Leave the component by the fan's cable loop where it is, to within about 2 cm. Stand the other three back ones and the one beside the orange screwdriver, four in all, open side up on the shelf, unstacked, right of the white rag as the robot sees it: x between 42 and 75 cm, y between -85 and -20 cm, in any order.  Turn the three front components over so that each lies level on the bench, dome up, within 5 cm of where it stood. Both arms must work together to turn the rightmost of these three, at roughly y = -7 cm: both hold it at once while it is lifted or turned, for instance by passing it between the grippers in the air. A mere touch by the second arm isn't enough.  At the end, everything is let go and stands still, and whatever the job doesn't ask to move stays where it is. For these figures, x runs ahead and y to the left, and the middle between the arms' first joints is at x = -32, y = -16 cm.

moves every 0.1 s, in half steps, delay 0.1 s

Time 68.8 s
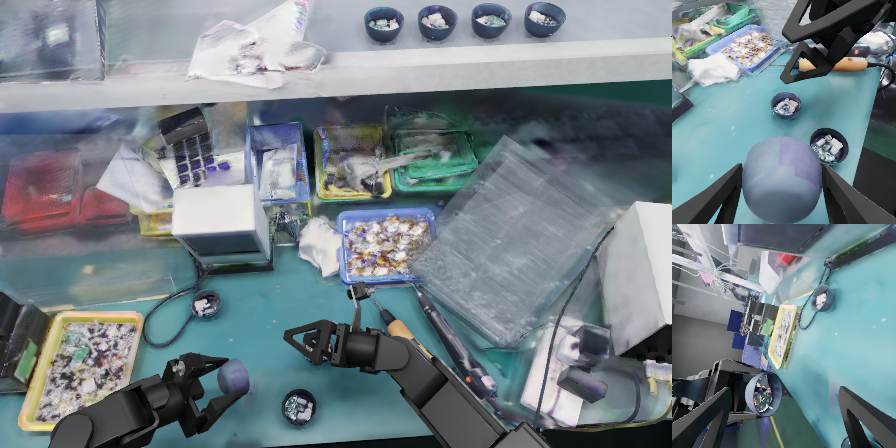C557 R480699323407527526534589530081e575666255 L455703307571554546555499417059e398656218

R521506513543490455500 L480524477471502544490
R519504511543490459500 L481526477471502546490
R519506511541490459500 L481524483473502546490
R521514511541490459511 L485520485471502544490
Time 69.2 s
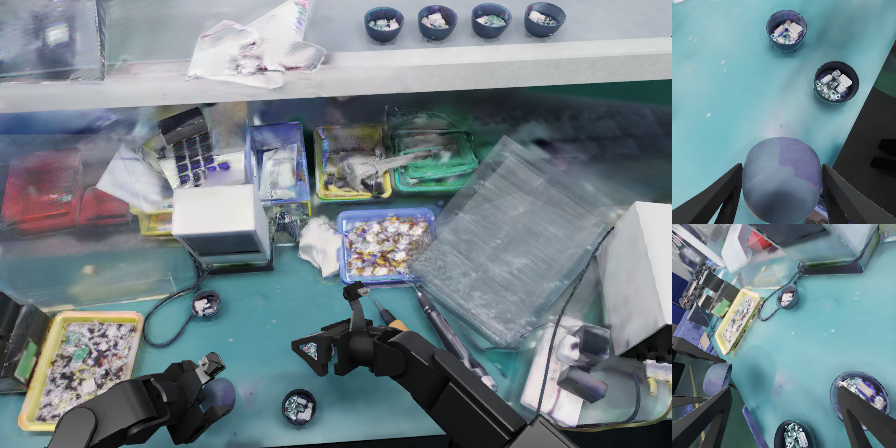C557 R486704324418549531557561555081e580664258 L448711302544585529556500417058e398655220

R519516511541490459511e509494511 L489524485471502544490
R517522511537492460507e504496506 L499530488475502538490
R514520507532492466500 L501538486476502532490
R512522503528492470500 L495552486478500527490
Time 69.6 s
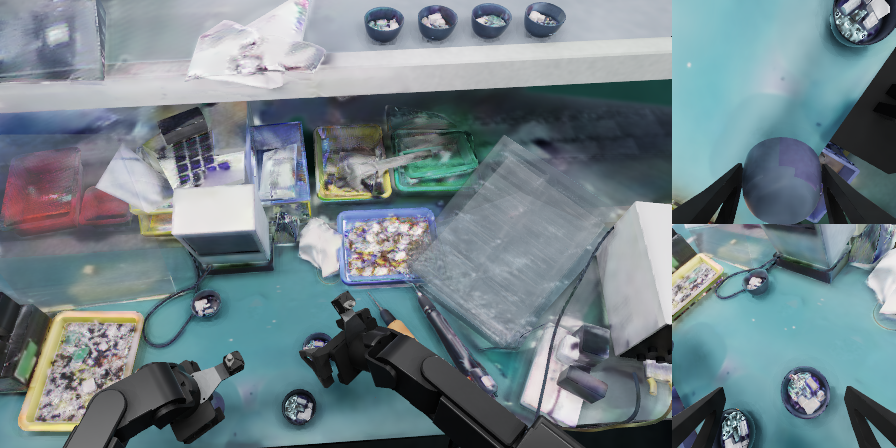C557 R490710326433561542567524571091e582662259 L443717299513599510555501417058e400657227

R514518505524494474500 L495560490485500521490
R509510509517496483500 L501560490489500511490
R504504506511496491500 L505556492494500502490
R507500513507500492500 L502542496e503500514
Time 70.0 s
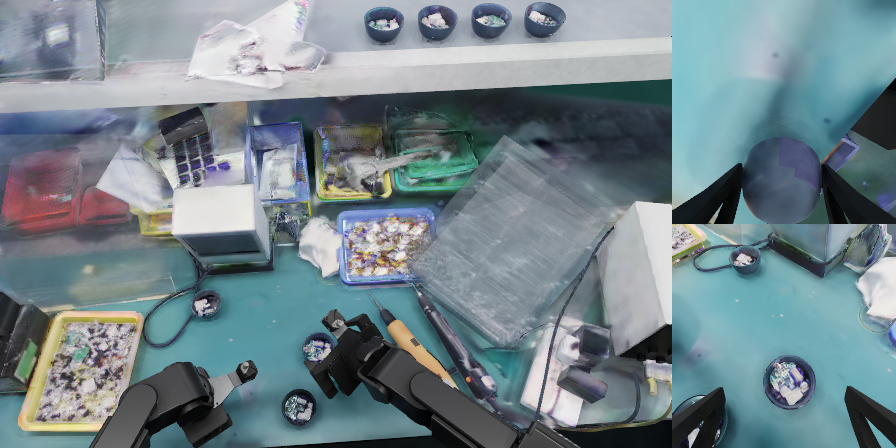C557 R492714325441565548566504575091e582662260 L442727297500600501555501416058e404659232

R505498510 L500530496
R503496512 L500516498
R501494512 L496510498
R503494512 L498506500
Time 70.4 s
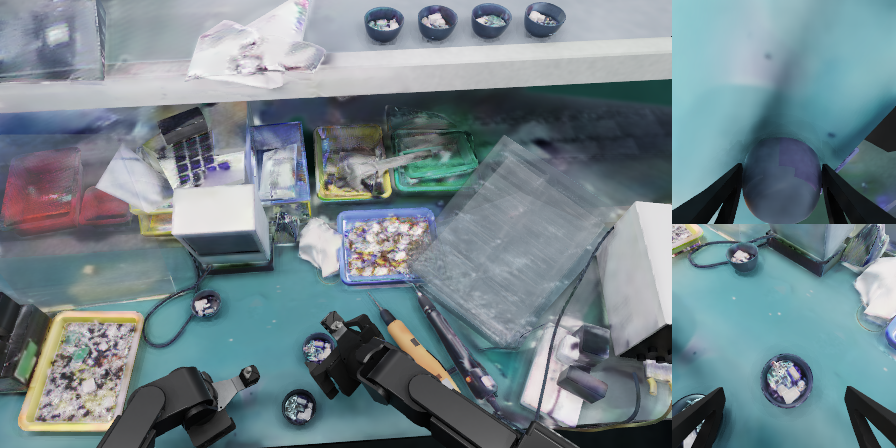C557 R492714325442565549566502575091e582662260 L442732297501600500555499416058e405659234

R503494512
R501496510
R502498506
hold
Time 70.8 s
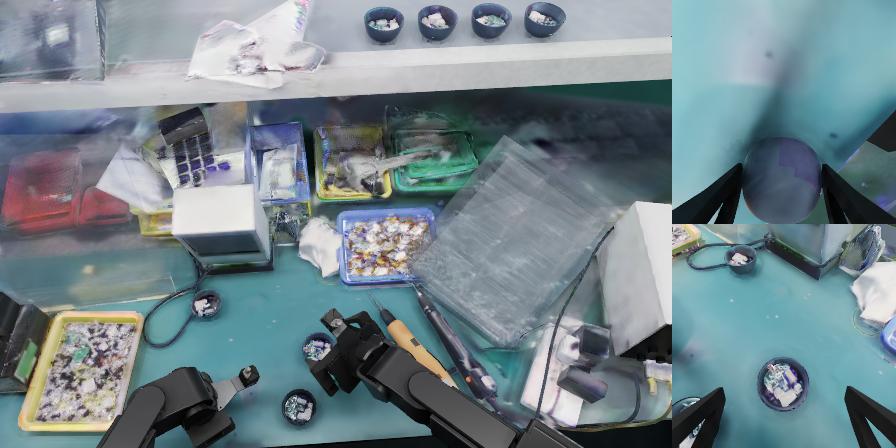C557 R492714326442565550566501575091e582662261 L442733297500600500555499416058e405659234

hold
hold
L502500498500500500521
L502500500500500500521
L502500498500500500515
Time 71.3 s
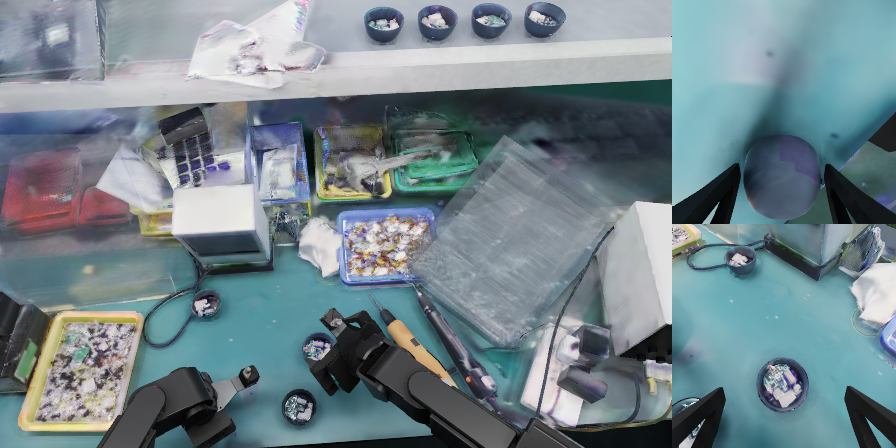C557 R492714326442565550566501575091e582662261 L442733297500600500555500416070e405659234

hold
hold
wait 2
R498504502 L502492498
R496508504 L502482498
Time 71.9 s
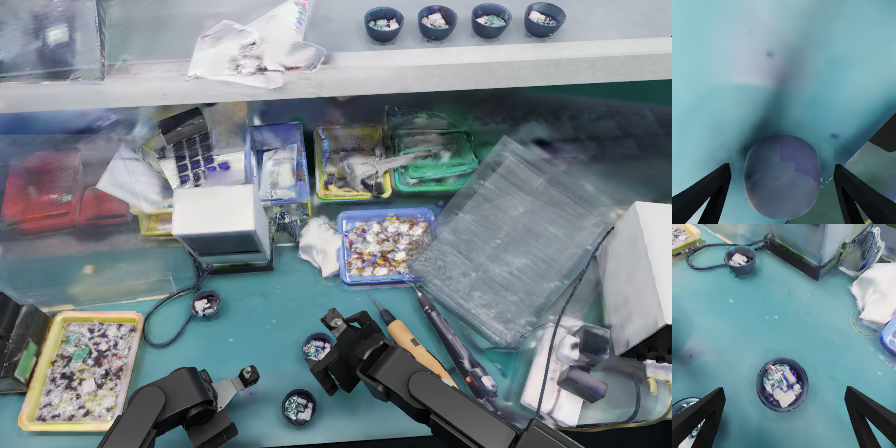C557 R492713326442565550566501575091e582662261 L442733297500600500555500416077e405659234

R489522507 L502458502
R483534509 L500440502
R477546509 L496430504
R468548506 L490428501
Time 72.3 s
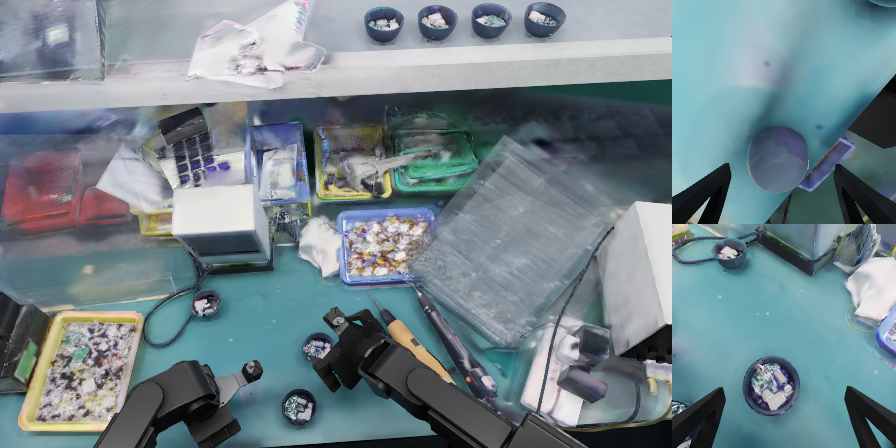C557 R493718329444565552567499574091e580662263 L444725297500600499555499416077e404659233

R472548504 L490446499e466478500
R480548505 L492466499e465474508
R486540503 L486484497
R488532499 L494488506
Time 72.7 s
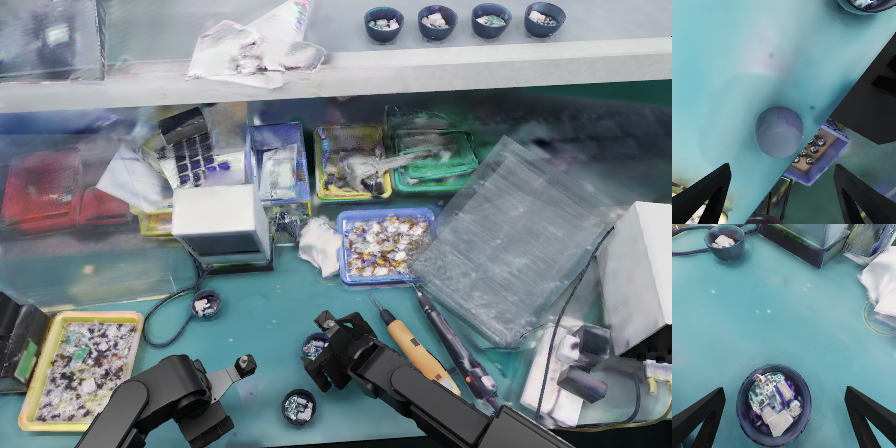C557 R489726331444565551567499574091e574663265 L443717296500600499555499417077e400656233

R488518495 L498492506
R488510495 L496496502e477480517
R486504495 L496496502e477480517
R486502495 L486494503
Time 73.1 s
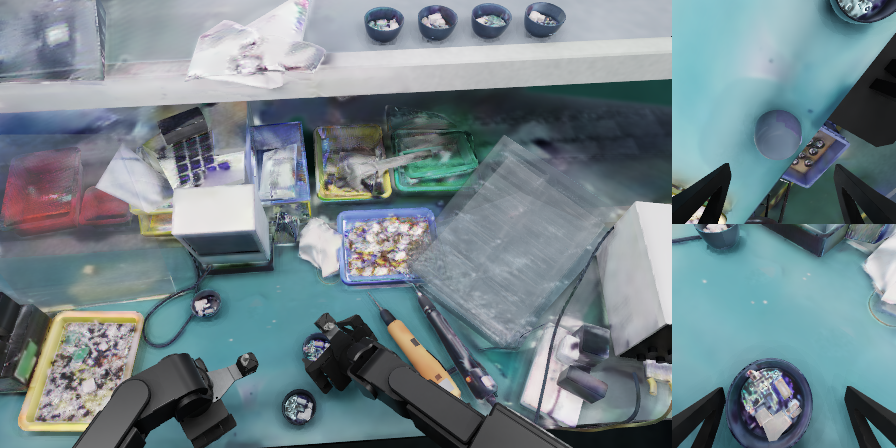C557 R490729331444565551567499574091e573663266 L444716296501600499555499417077e398655234

R484500495 L496496502
R484500495
R484500495
R488498497
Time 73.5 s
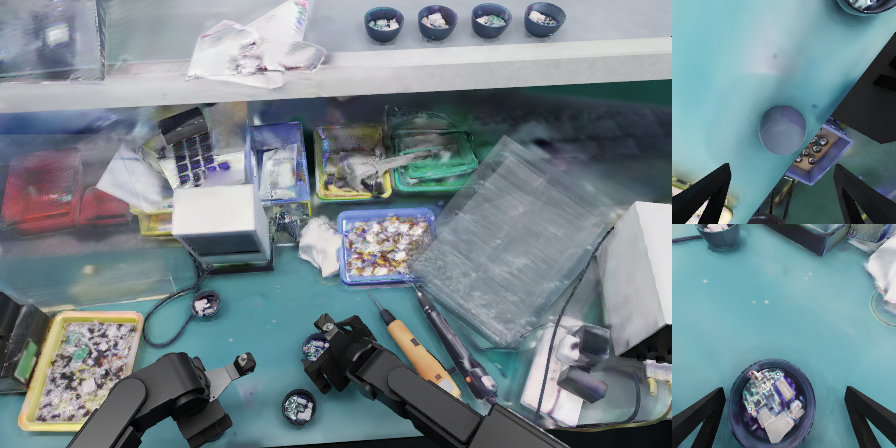C557 R489729331444565551567499574091e572663266 L443715297500600500555500416077e397653235

R496500498
hold
hold
hold
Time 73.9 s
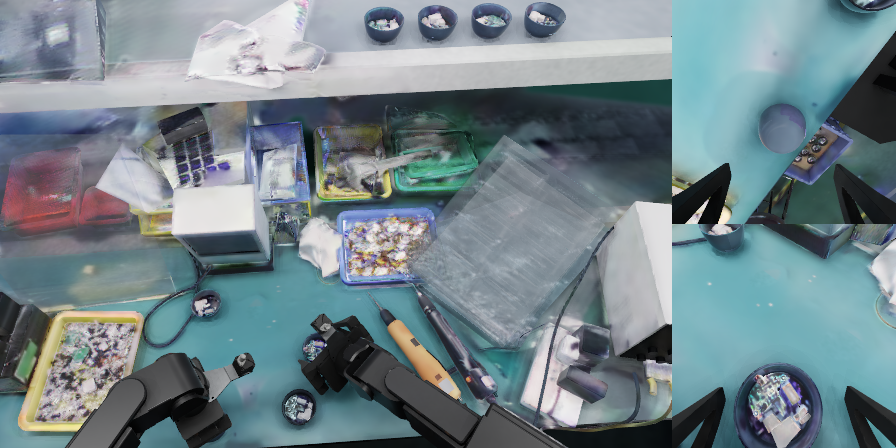C557 R488729330444565551567500574091e572663266 L442716296500600500555500416077e396653235

hold
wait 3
R500500500500500500460
R500500500500500500460
R500500500500500500470
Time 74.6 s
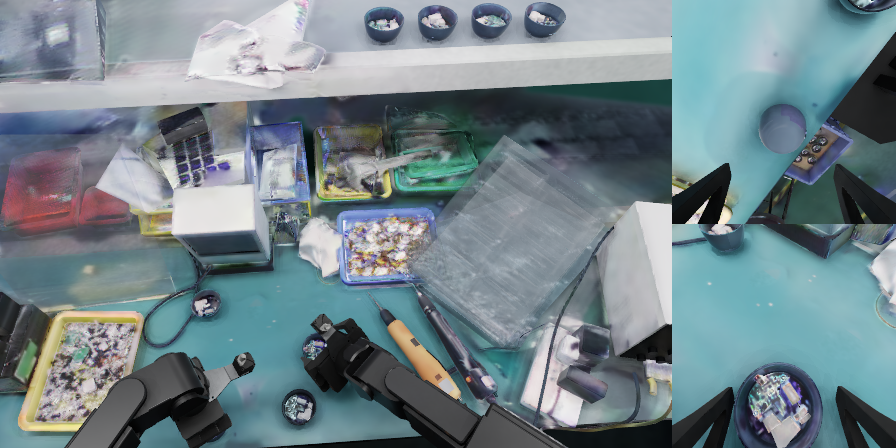C557 R488729330444565551567500575069e572663266 L442715297500600500555500416077e396653235

R500500500500500500487
R500500500500500500487
R500500500500500500487
R500492500498500502490
R500484500498500504490
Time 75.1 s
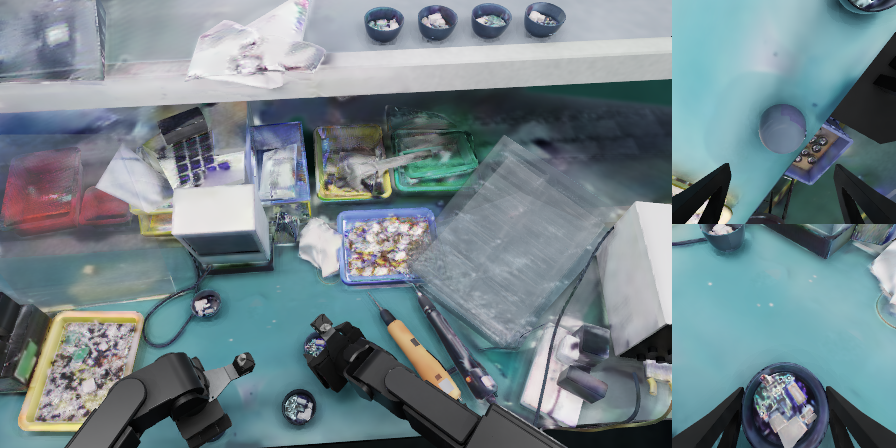C557 R488729330443565551567500575061e572663266 L442715297500600500555500416077e396653235

R500464500493500510490 L500498502502500496500
R498446500489502515490 L502494504507500492500e478482505
R500432504487506521490 L504488506513498483515e468474494
R502432502482506527490 L504484506518502475515
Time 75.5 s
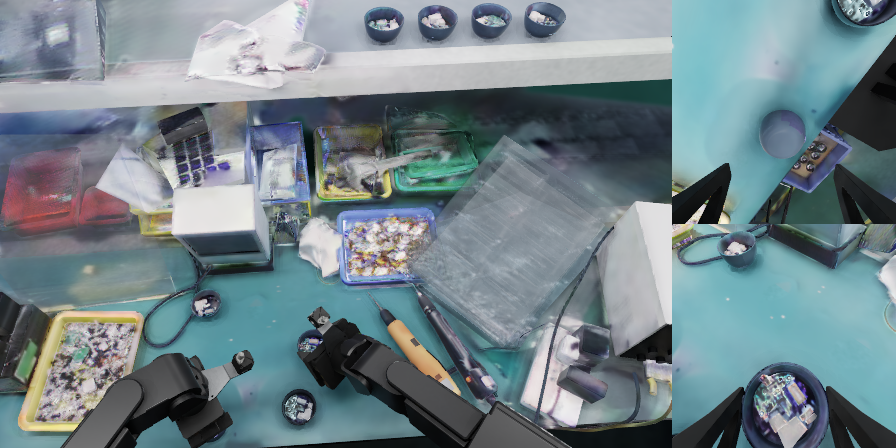C557 R485724329440565546566508575061e572663266 L443715297504600502556500417077e395652235

R493440491476506534490 L510478507524500464508
R489450485472508536490 L512478503527500458500
R489460485467510538490 L506478498527500458500
R483464483465508542490 L506476506527498456500
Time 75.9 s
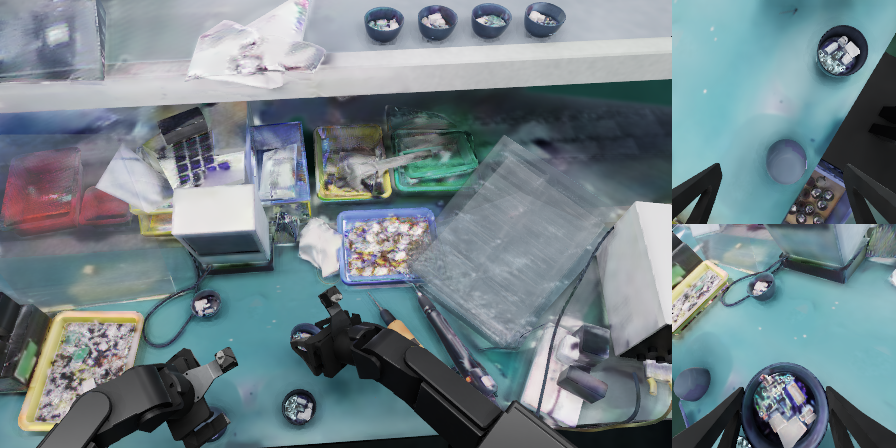C557 R483712328426557536563541566061e575663263 L447709301534591523554500416091e388647229

R483468485465510542490 L504476506527498456500
R475472484463510542490 L502482506529498458500
R477478480463508542490 L498488504527496458500
R481480483463510540490 L500488504525496456500
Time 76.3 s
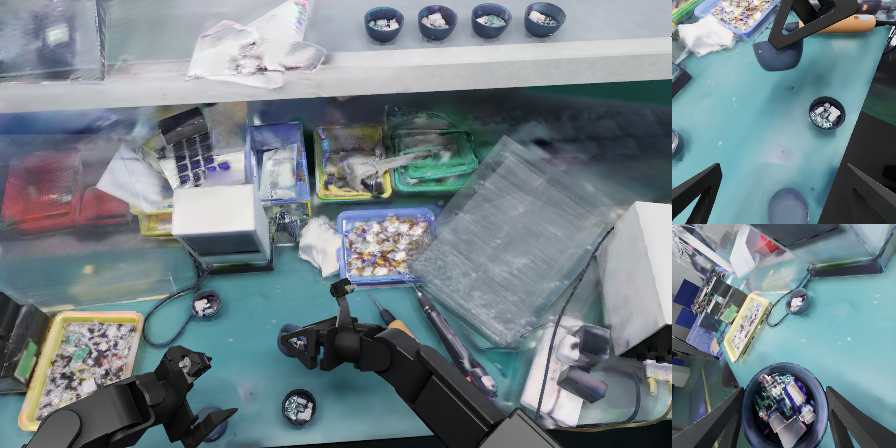C557 R478703325412539528548574548061e573665259 L452700304564564542554501416091e386645222

R483480483461510540490e467520460 L500490506525496458500
R479476481461508542490e461522457 L501490508525496456500
R479478485463510540490 L513492509523498455500
R483480487466510536490 L519498511521498459500
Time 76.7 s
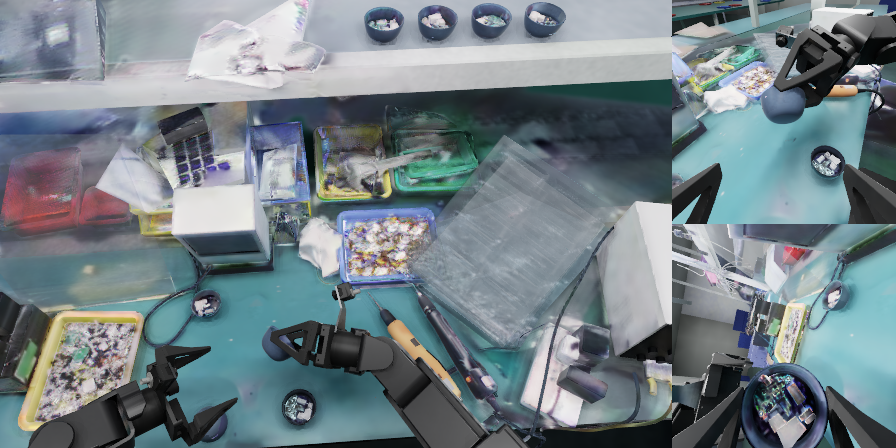C557 R473697322405519525524594523061e566669253 L453693307581528552554502416091e387646220

R487484487470508532490 L531500520516498469500
R489488487476506526490 L540498533514498477500
R495494490483506517490 L554500534509498483500
R498498494489504511490 L558508536503498492500
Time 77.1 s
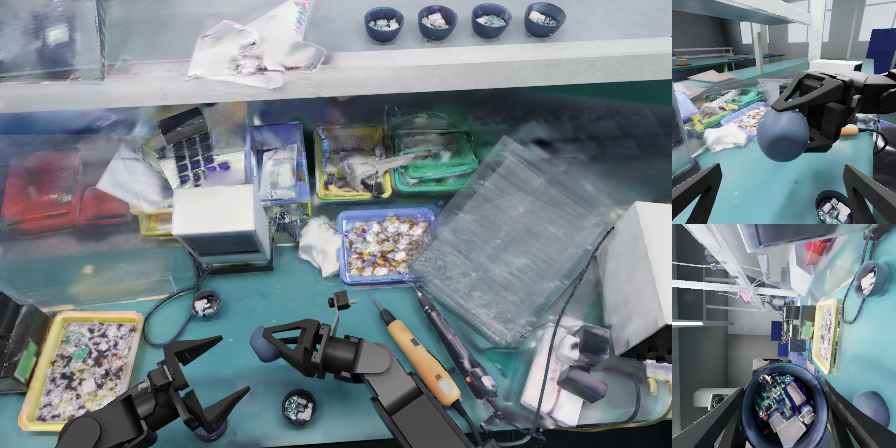C557 R469693320404503527504600504061e561671249 L459690311584503555555501416091e393652223

R500498496493502508490 L552508530
R502502498 L542506525
R504502498 L527508514
R504502498e512498503 L518508505
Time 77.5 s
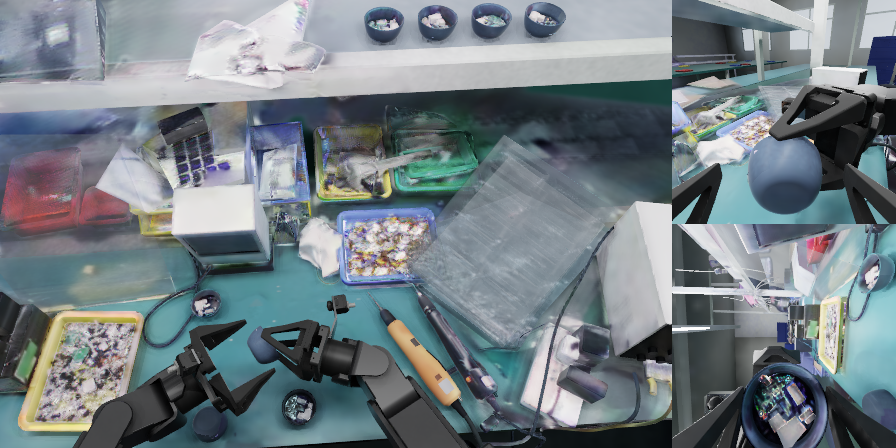C557 R468692320404501527501600501061e560671247 L467690317583500555555501417091e399656228

R504502498e512498503 L510510501
R503506492 L508508501
R508502503 L508508501
R508502503 L508506499
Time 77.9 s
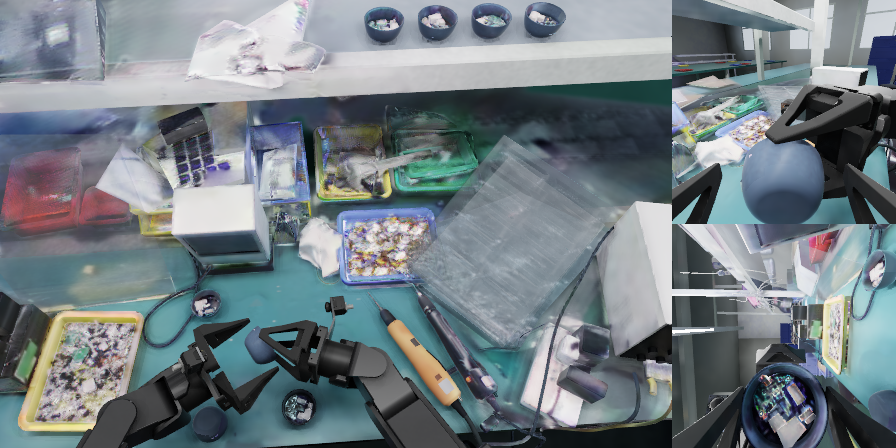C557 R468692319404499528499600499061e560671248 L468691318583500555555501417091e400657229

R504502500 L508506499
R502500502 L508506499
L504506500
L502504500
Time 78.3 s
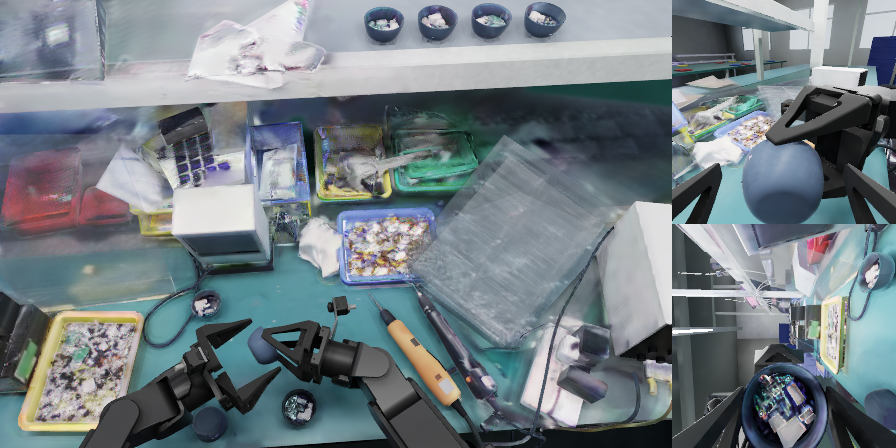C557 R469693319404500528500600499061e561671248 L469691318583500555555501417091e400657229

hold
hold
hold
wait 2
L500500500500500500460
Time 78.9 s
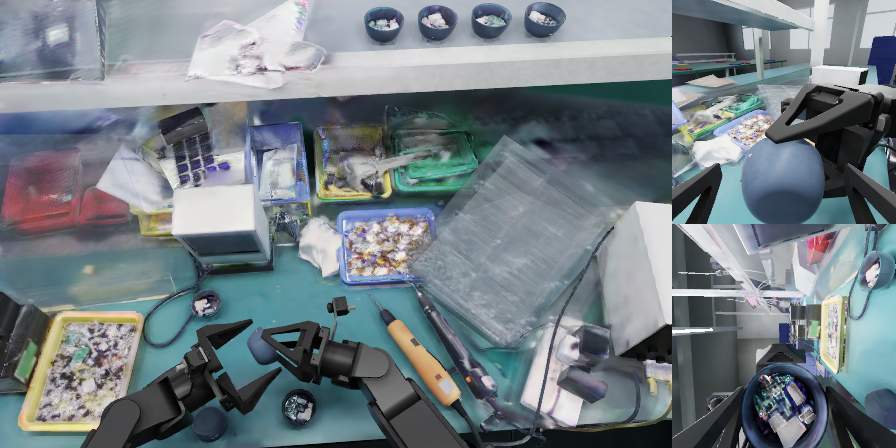C557 R468693319404500528500600499061e561671248 L469691318583500555555501417091e401657229

L500500500500500500460
L500500500500500500470
L500500500500500500488
L500500500500500500488
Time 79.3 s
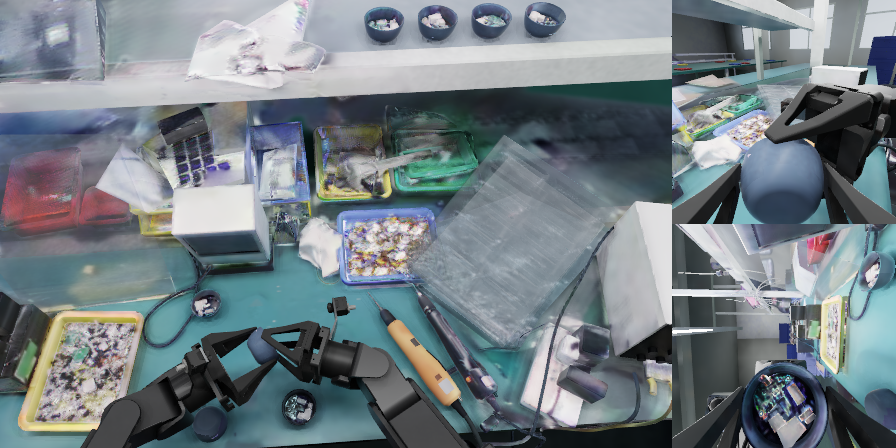C557 R468693319404500528500600499061e561671248 L469691317583500555555500417060e401657229

L498500500500500500488
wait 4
R500500500500500500522
R500500500500500500522
R500500500500500500517
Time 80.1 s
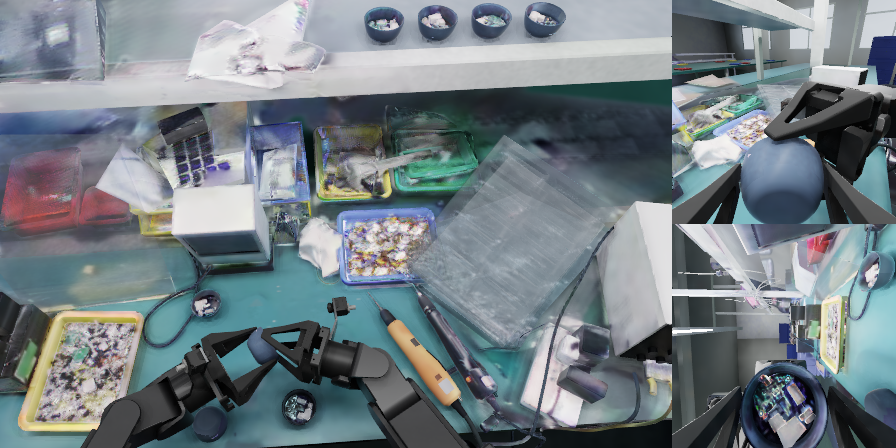C557 R468693319404500528500600499072e561671248 L469692317583500555555500417060e401657229

hold
hold
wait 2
R506498502 L494498498
R510498507 L488500493
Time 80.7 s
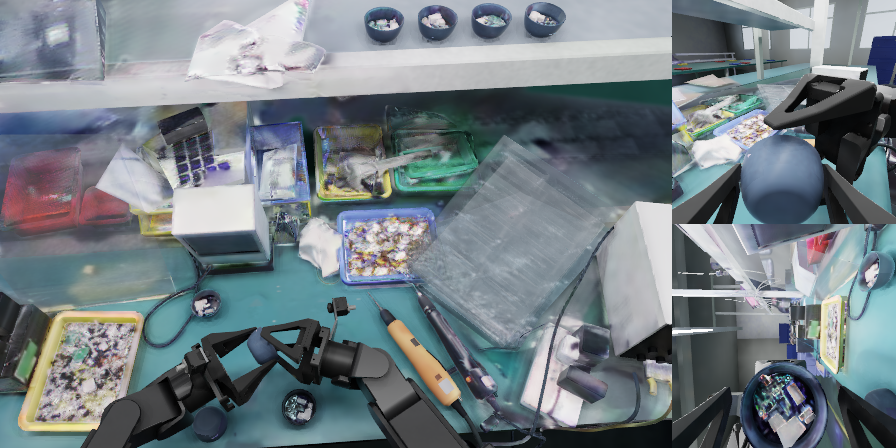C557 R469693319404500528500600499081e561671248 L469692317583500555555500417060e400657229

R519500509504500494500 L475502484498500504490
R525502512509500491500 L461508477495502510490
R530502508517498483500 L450514471491504519490
R528498506523496480500 L446516470488504525490
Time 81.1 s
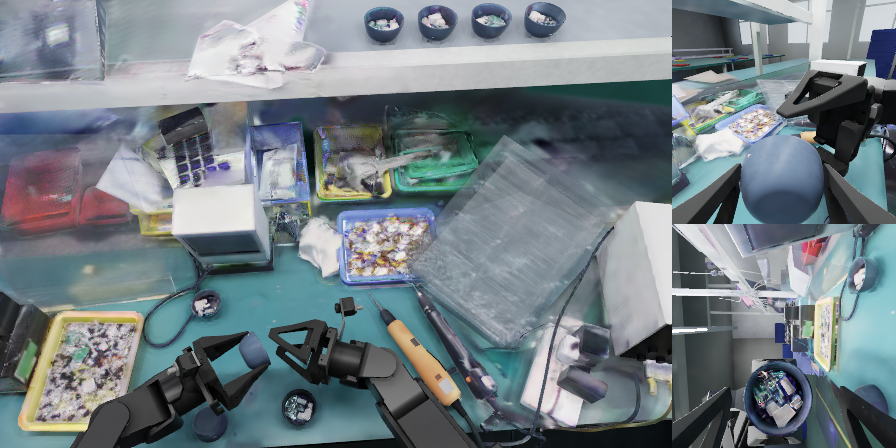C557 R473695320404505528505600501081e564670248 L465693315584506554554502416060e397654228

R518494493530492472500 L445516476486506533490
R513498485536492464500 L449522481481508543490
R508494474540490465500 L451520485481510547490
R504498464541490461500 L455518487481512547490
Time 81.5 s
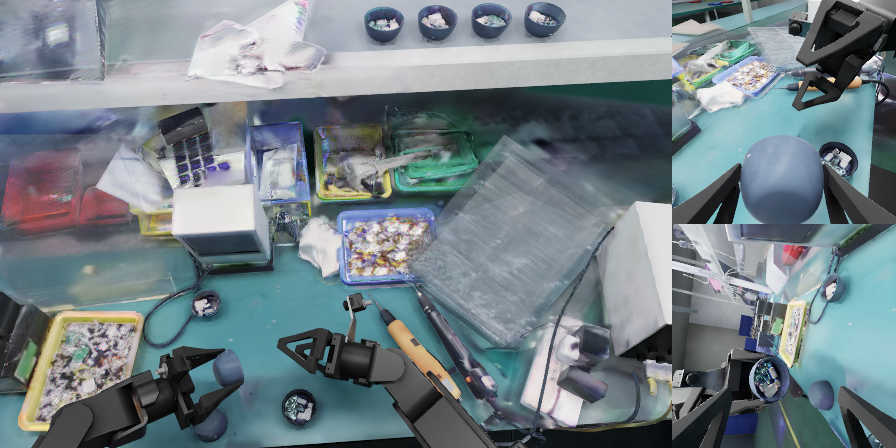C557 R477698319406522527529593523081e571669248 L453701310579539547549504413060e389648226

R503504456541490459500 L454514495483512547490
R501504450541488461500 L458516493483512547490
R501506454539488460500 L461522489481512547490
R501508456539488460500 L459522489479512547490
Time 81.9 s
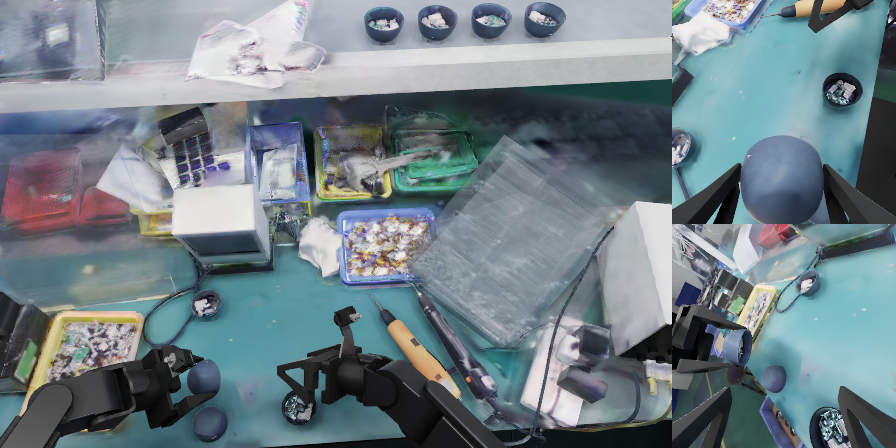C557 R480703312416545531554568550081e577668247 L442708308561572533541507409060e384642230

R499512456539488462511 L458522491479512547490
R499518454537490462511 L456522493481512547490
R499522456532490464507 L458526491481510545490
R497522456530490468500 L458532491479508545490
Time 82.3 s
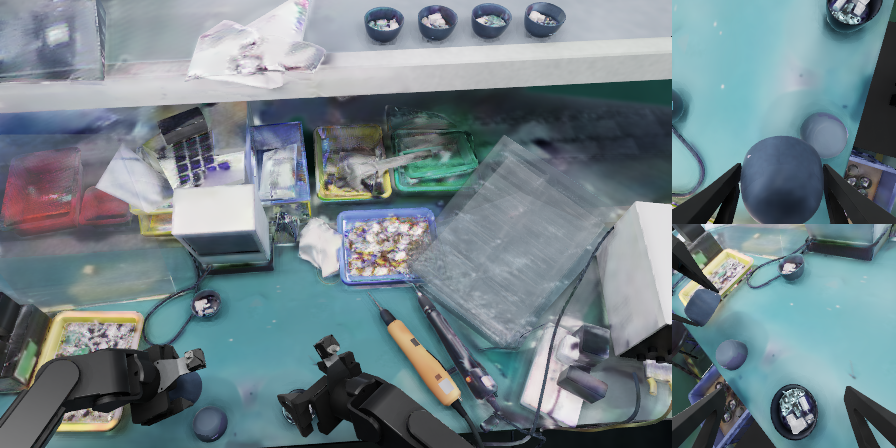C557 R482708306431560541566531568091e580668245 L432713306531594516530506405060e384640238

R498518466526492472500e491506479 L471540490482508537490
R498518468520492477500e491506479 L486548495484506529490
R493508478513496487500 L489556491486504523490
R491504483506498494500 L492558493491502513490
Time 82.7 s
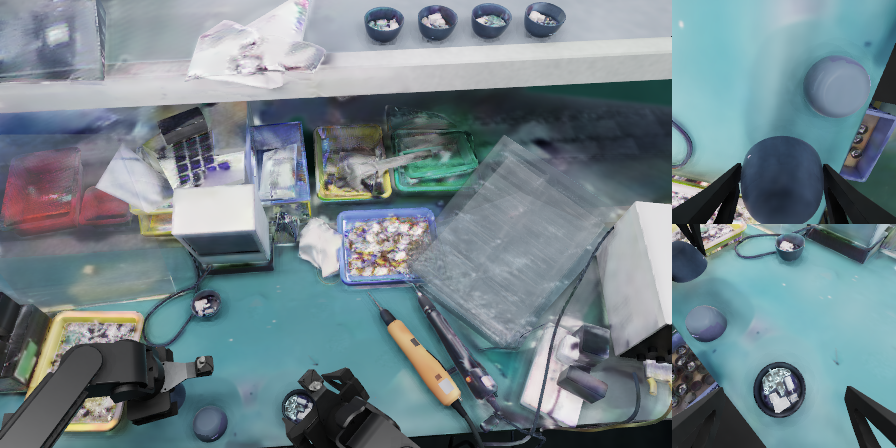C557 R484714301442565549566503575091e579668243 L424721304504600503525502403060e387641244

R493500491 L496554494496502506490
R493498491 L502550496
R492496493 L504538498
R493496491 L506526498
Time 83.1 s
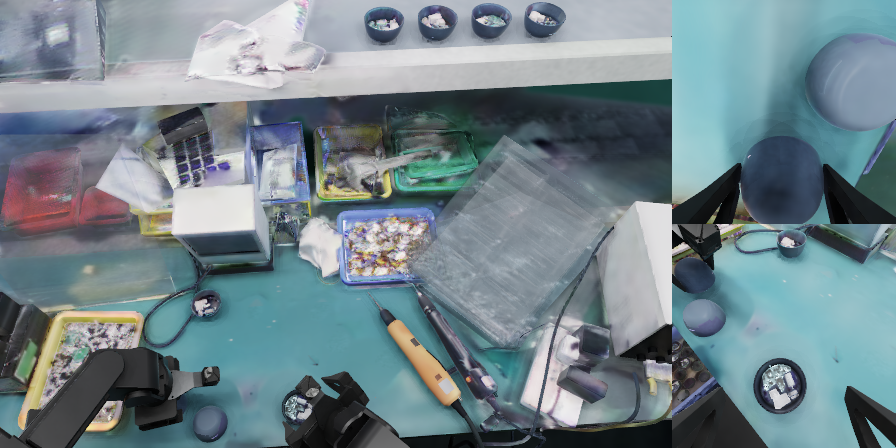C557 R484714300443565550566500575091e579668242 L423731304499600500523500403060e391644248

R492496493 L506514498
R492498493 L504510500
R492498493 L504506500
R492496497 L506502500
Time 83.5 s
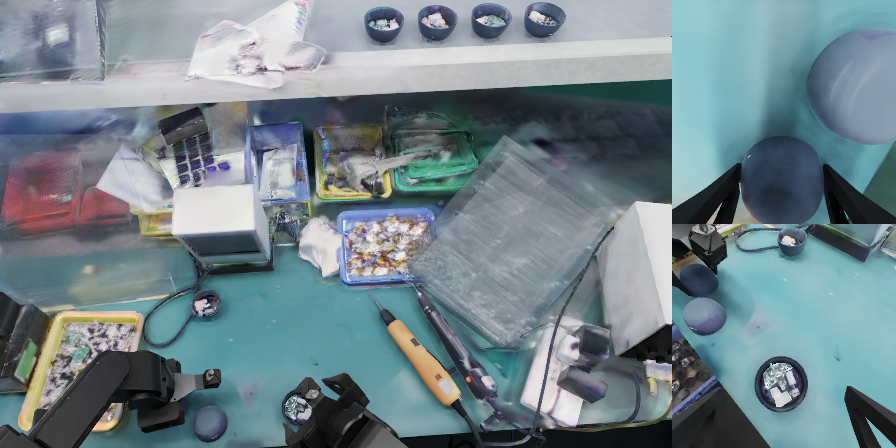C557 R484714300443566550566500575091e579668242 L423734303499600500523500403060e392645249

R494496498 L508502501
R496498500 L508502501
L508502501
L506500500
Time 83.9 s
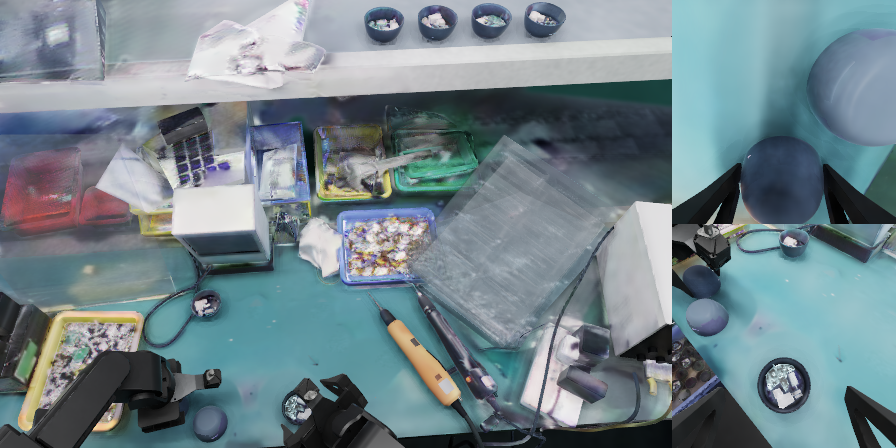C557 R483714299443565550566501575091e579668242 L423734303499600500523500403060e392645249

hold
hold
hold
L502500500500500498519
L502500500500500498519
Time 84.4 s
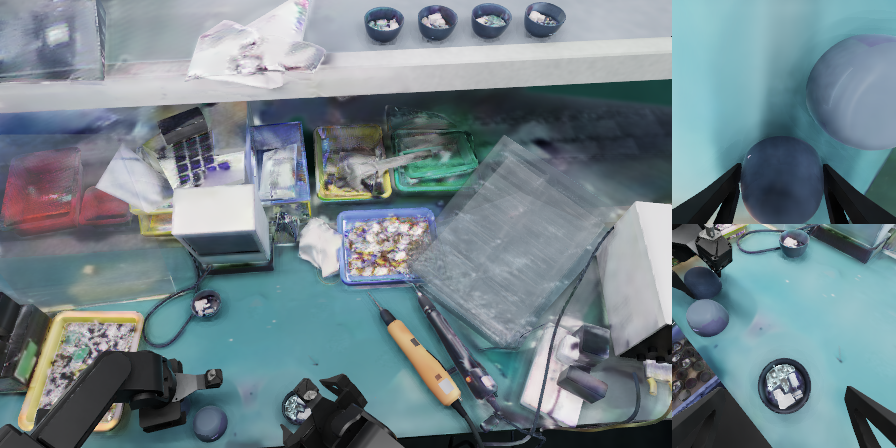C557 R483714299443565550566501575091e579668242 L423734303500600500523500403061e392645249

L500500500500500500515
hold
hold
hold
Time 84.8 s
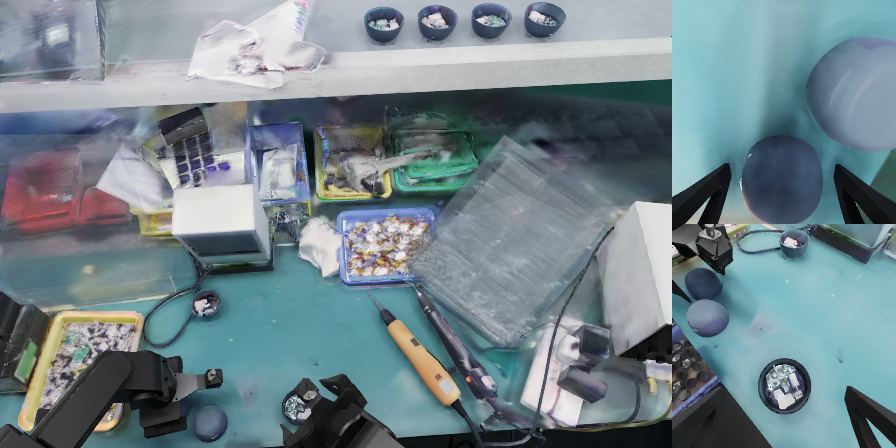C557 R483714299443565550566501575091e579669242 L424734303500600500523500403078e392645249

hold
R498504502 L500494500
R496508504 L500486500
R491520507 L500470500
R491534511 L500456500
R491546517 L492442501
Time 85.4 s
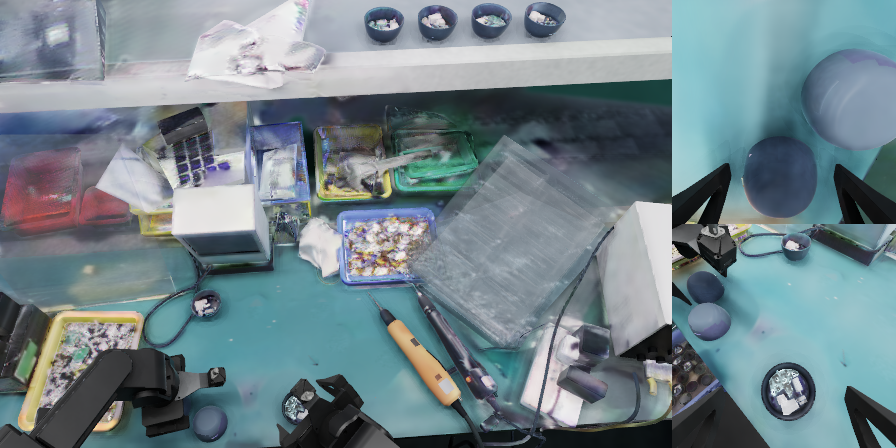C557 R481716299442564550566501575091e577669242 L425731304500600499523499403078e392645249

R488548523 L488434499
R492546526 L492442495
R495544522 L494450496
R501538516 L495466492
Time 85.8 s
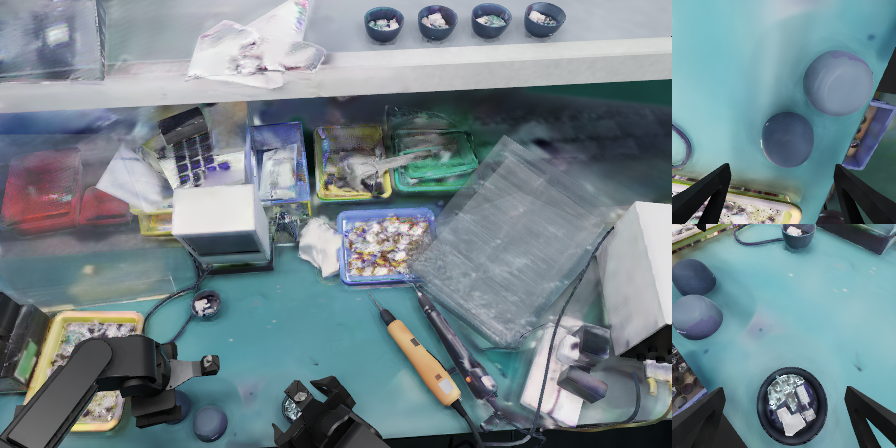C557 R478724301442564550566501575091e572670244 L425719305500600500523500403078e388642247

R503528514 L492478493
R503516512 L493490491
R503510512 L493496491
R501504512 L491498491
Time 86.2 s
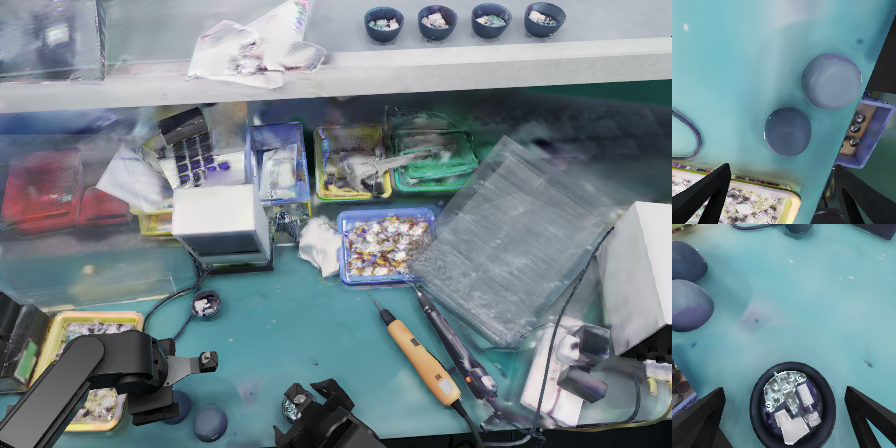C557 R478729301443565550566501575091e570670244 L425715305500600501523501403078e387641246

R503500514 L491500491
R501498514 L491500491
R501496514 L491500491
R501498514 L492500493
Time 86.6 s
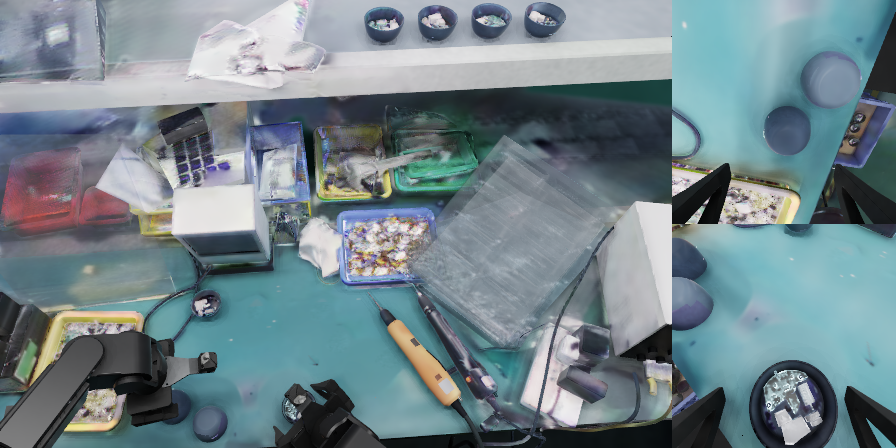C557 R478729302443565550566501575091e570670245 L425715304500600501523501403078e386640246

R501498510 L496500498
R502502504 L500500498
L500500498
hold
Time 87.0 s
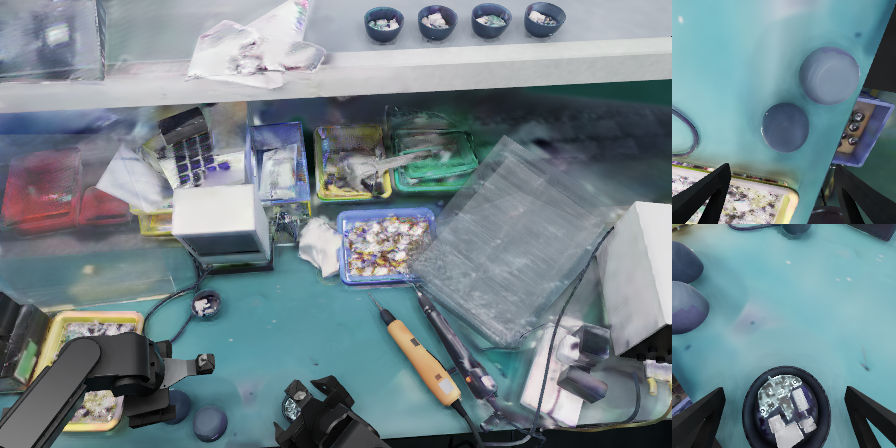C557 R478729303443565550566500575091e570670246 L424715304500600500523500403078e386640245

hold
hold
R500498502502500500460
R500498502500500500460
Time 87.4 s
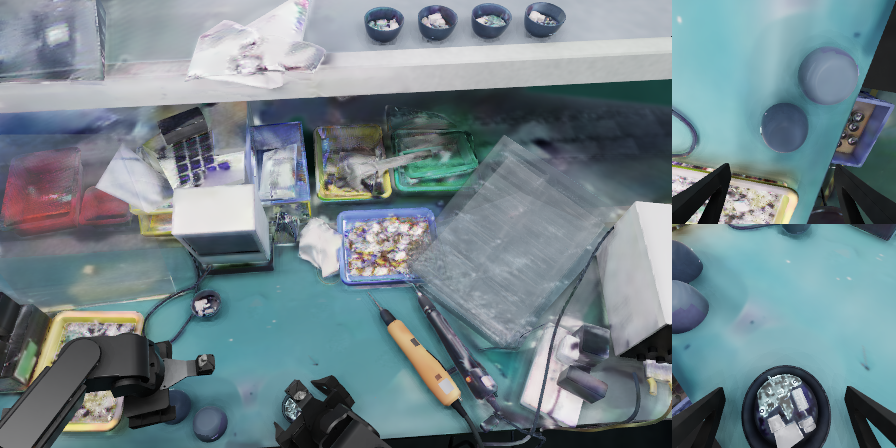C557 R478729303443565550566500575084e570670246 L424715304500600500523500403078e386640245

R500500500500500498470
R500498500502500500487
R498498500502500500488
R500500498500500500488
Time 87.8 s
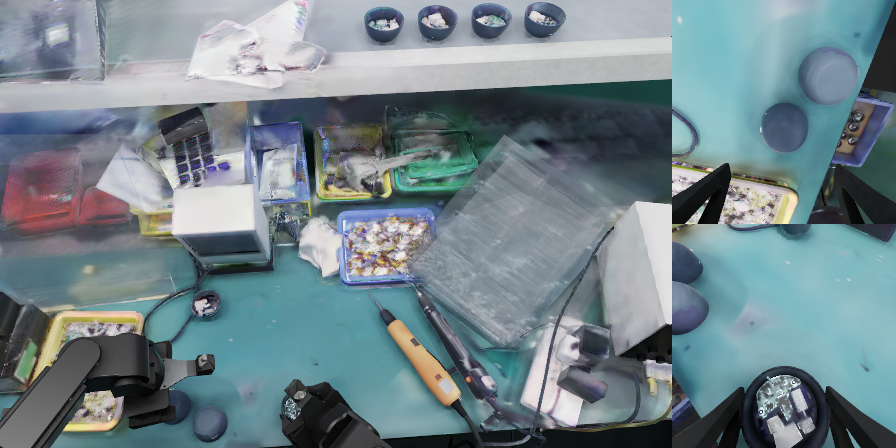C557 R478729303443565550566500575060e570670246 L424715304500600500523500403078e386640245

R500492498498500502490
R500484498498500502490
R500464502493502510490 L504496500500498496500
R500448504491502515490 L508494503503498490500
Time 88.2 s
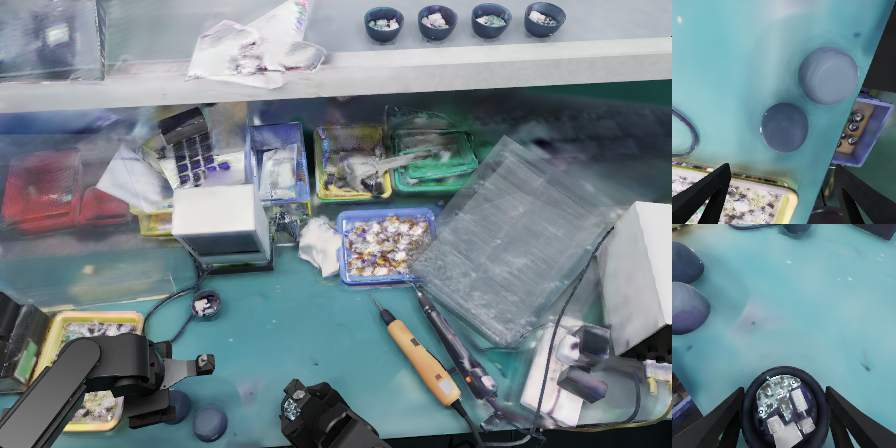C557 R477728302442566548566503575060e570670246 L424715304501600500523500403078e386640244

R501434512487504521490 L512490503509496481514
R509436515480506527490 L518486503514494473514
R508440525476510532490 L522480499518492465508
R506448526472510536490 L530474504521492457500
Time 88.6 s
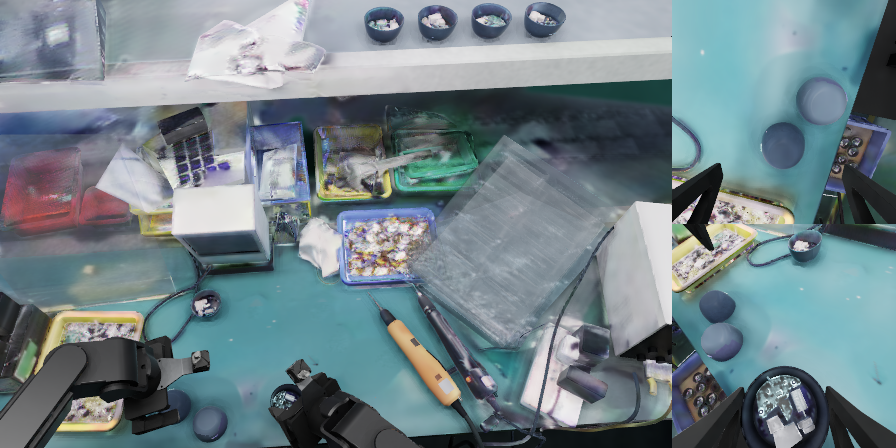C557 R474716303432561540565526571060e572670245 L429713304520598508527502404090e384639240

R504458530470510536490 L532470504521492453500
R502464534467510538490 L532472506523490453500
R503470540469510538490 L530474504523488453500
R501478538468512534490 L532476498521490451500
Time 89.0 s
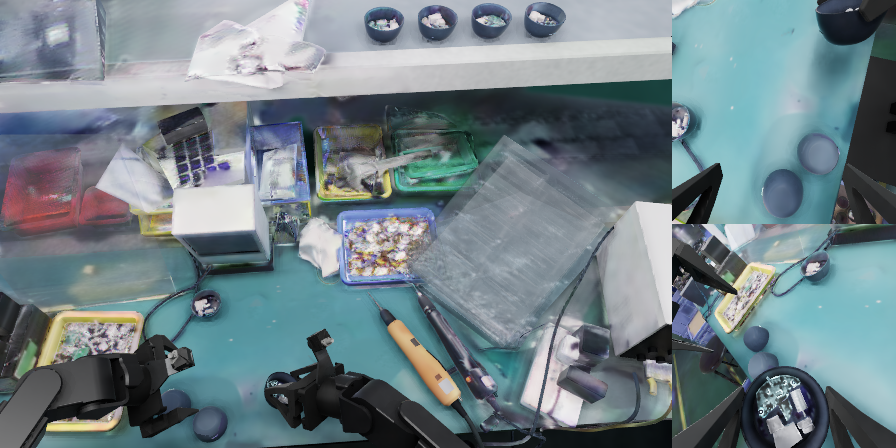C557 R473708306419549531557557559060e573669245 L437707306549584524534506406091e382639232

R498480534466510536490 L532476500521490451500
R494474532465510540490 L534478504521488451500
R498478536466512536490e466506498 L536482504519488451500
R498478534463510538490 L544484501520490447500
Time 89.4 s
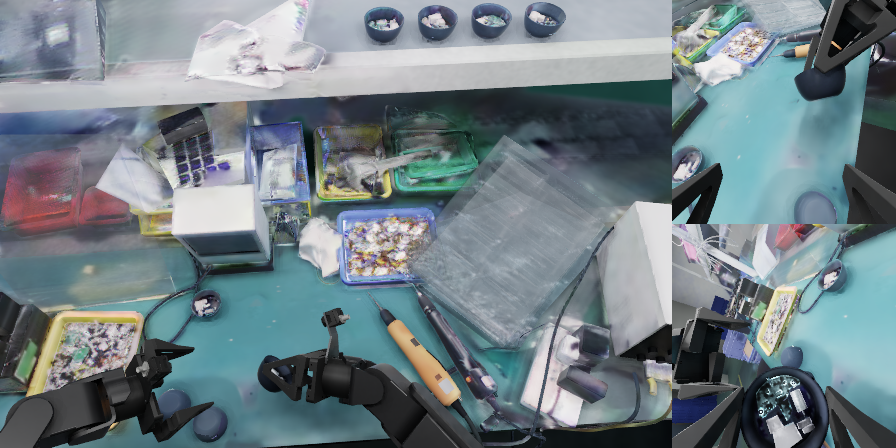C557 R471701312408529525537586535060e569670246 L445698307577548542545507411091e383641224

R494476532463510540490 L544488505519490451500
R496482532468510534490 L542492507515488455500
R498486528472510528490 L549494517512490465500
R499488522478508523490 L557500524508494474500
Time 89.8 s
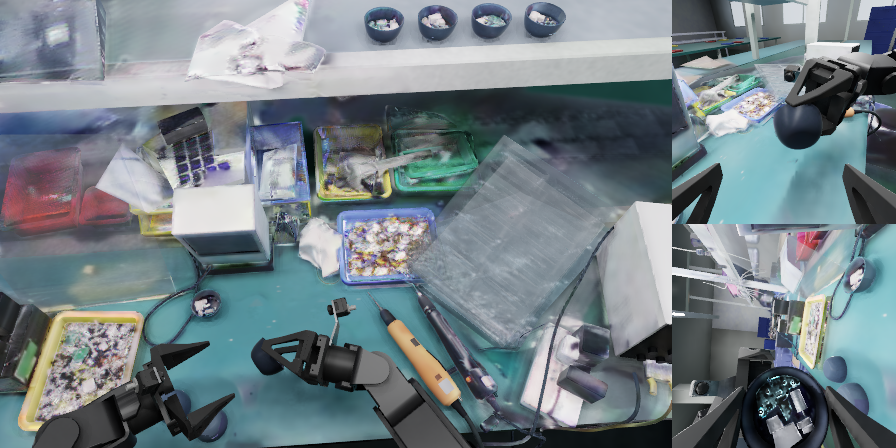C557 R469695317404509526511599510060e562671246 L454692308584512553553503415091e389648222

R501492516485504515490 L564500532505498482500
R503496514491504509490 L565502542505498492500
R505498512496504504490 L557500540
R504500506 L548502529
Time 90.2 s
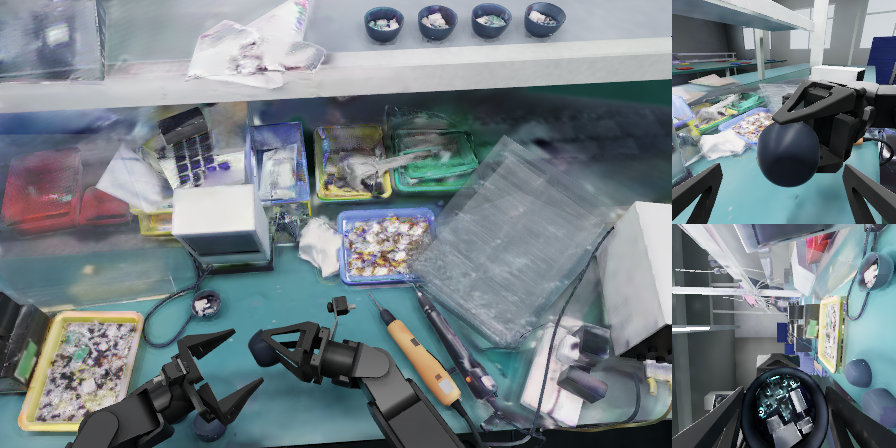C557 R469693319404501527501600500060e559671246 L464691314583500556556500417091e397655225

R504498504e511496511 L529506518
R504498504e513496511 L519506513
L514506507
R514506505 L512504507
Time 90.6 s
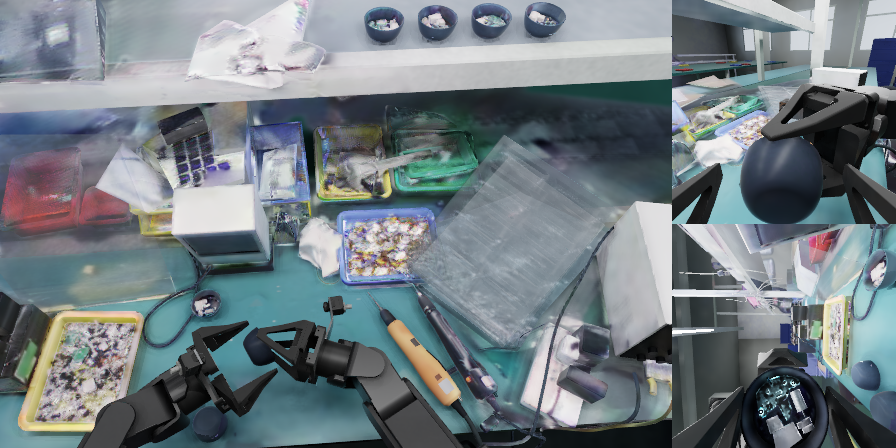C557 R467692319404500528499600499060e559671247 L468691317583500556556500417091e400657228

R512504503 L512504505
R506500504 L512504505
R502500502 L512502505
L512502505
